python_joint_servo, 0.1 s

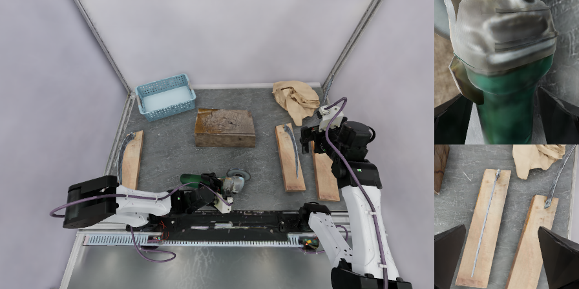R joints -6 43 50 -35 -8 -17, 262 -313 248, 88 7 -47, 17 -97 19, 86. L joints -76 74 16 18 -25 45, 155 56 44, 56 -57 -59, -69 7 -72, 73. Camera -113 13 855, 49 3 -87, 1 -100 -3
right.servo_j([-0.105, 0.757, 0.871, -0.613, -0.145, -0.295])
right.gripper.move(0.086)
left.servo_j([-1.327, 1.289, 0.281, 0.309, -0.429, 0.790])
left.gripper.move(0.073)

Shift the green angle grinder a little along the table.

left.servo_j([-1.324, 1.370, 0.238, 0.523, -0.414, 0.793])
left.gripper.move(0.032)
